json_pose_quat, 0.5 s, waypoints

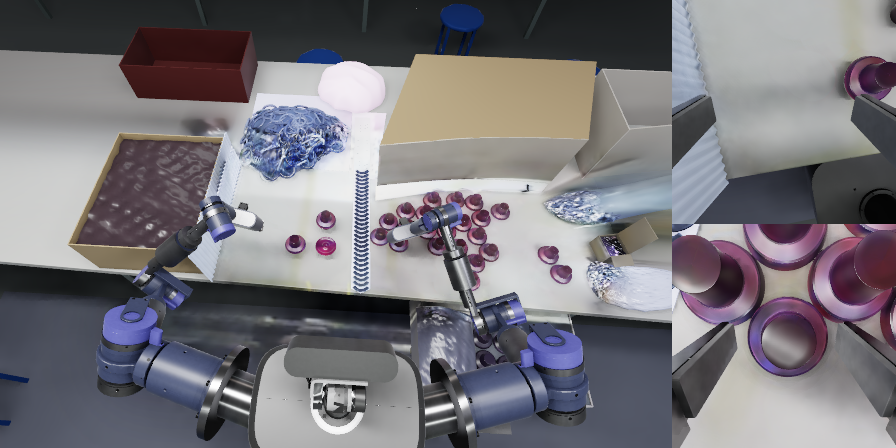R 572 -211 61, 32 13 -94, 36 -93 -1, 62. L 506 334 207, 34 -7 -94, -20 -98 -1, 89. Camera -103 4 1314, 50 2 -87, 6 -100 1
{"right": {"position": [0.572, -0.211, 0.061], "rotation": [0.035, -0.967, -0.182, -0.173], "gripper": 0.062}, "left": {"position": [0.506, 0.334, 0.207], "rotation": [0.016, 0.979, -0.102, 0.174], "gripper": 0.089}}

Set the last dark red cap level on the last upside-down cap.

{"right": {"position": [0.570, -0.211, 0.037], "rotation": [0.032, -0.968, -0.182, -0.170], "gripper": 0.063}, "left": {"position": [0.506, 0.334, 0.205], "rotation": [0.016, 0.980, -0.104, 0.171], "gripper": 0.090}}
